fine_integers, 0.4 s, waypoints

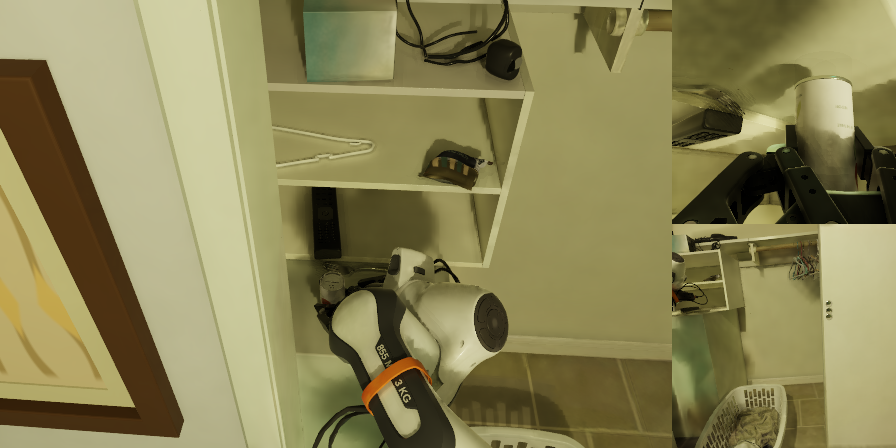R 581 -295 877, 81 3 -59, -4 100 0, 42. Camera 116 116 1643, 54 -49 -69, -69 -73 -1
58099,-29523,87739,-447,21962,220,4159

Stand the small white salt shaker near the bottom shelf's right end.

54061,-33604,88522,2465,21749,-1286,147
